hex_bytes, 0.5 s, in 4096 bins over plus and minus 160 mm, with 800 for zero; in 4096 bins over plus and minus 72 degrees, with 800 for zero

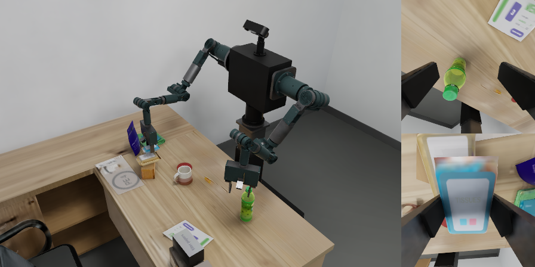R -293 1234 1654, 1 100 0, -46 1 89, 51. L 180 1147 1199, -4 100 0, -96 -4 27, 80. Camera 1383, 0 56 83, 100 0 0

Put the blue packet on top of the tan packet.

93070D9318018057D27E8800800800800800800000
